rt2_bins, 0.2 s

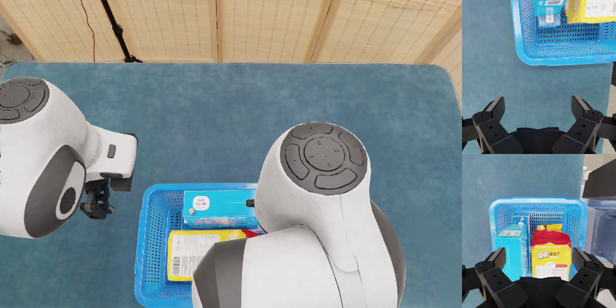R 337 -62 286, 0 0 -100, -99 -11 0, 85. L 395 252 222, 0 1 -100, -100 -7 0, 85. Camera 230 0 860, 38 4 -93, 10 -99 0

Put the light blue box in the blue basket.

1 128 128 128 128 128 128 0 128 128 128 128 128 128 1
